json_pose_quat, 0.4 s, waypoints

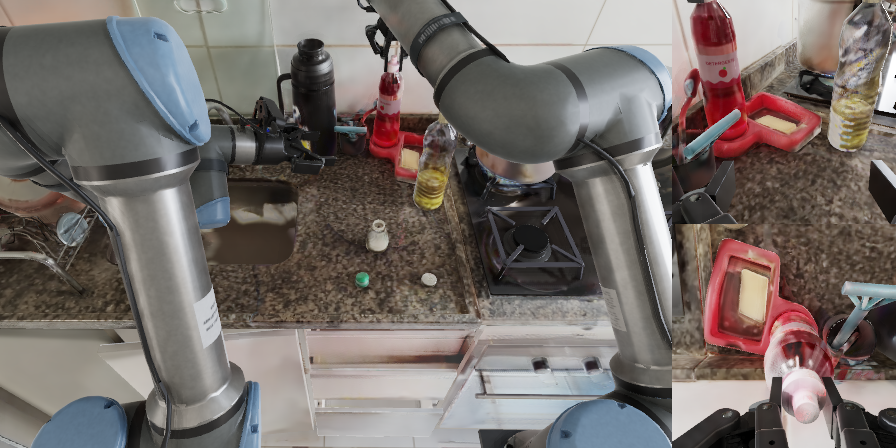R 797 -115 252, 0 0 -100, 0 100 0, 28. L 607 34 163, 38 -86 -34, -91 -41 0, 87. Camera -114 1 758, 65 1 -76, 1 -100 -1
{"right": {"position": [0.797, -0.115, 0.252], "rotation": [0.001, 0.000, -1.000, 0.001], "gripper": 0.028}, "left": {"position": [0.607, 0.034, 0.163], "rotation": [0.313, 0.688, -0.446, 0.479], "gripper": 0.087}}

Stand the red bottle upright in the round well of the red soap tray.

{"right": {"position": [0.797, -0.116, 0.242], "rotation": [-0.002, 0.000, -1.000, 0.000], "gripper": 0.000}, "left": {"rotation": [0.313, 0.688, -0.451, 0.475], "gripper": 0.088}}
